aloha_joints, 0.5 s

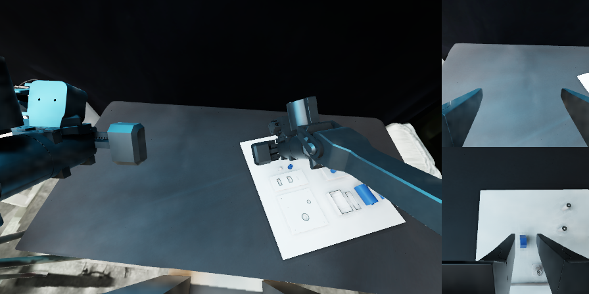R joints 15 109 79 -28 -1 -1, 457 -129 80, 50 15 -85, 28 -96 -1, 23. L joints 0 70 74 -44 1 0, 352 244 282, 77 -2 -64, -2 -100 0, 85. Camera 159 27 541, 54 3 -84, 4 -100 0
[-0.003, 1.215, 1.299, -0.774, 0.017, 0.004, 0.99, 0.253, 1.904, 1.374, -0.490, -0.017, -0.022, 0.26]

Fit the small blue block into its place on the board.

[-0.003, 1.215, 1.299, -0.773, 0.017, 0.005, 1.00, 0.253, 1.910, 1.355, -0.463, -0.017, -0.023, 0.28]
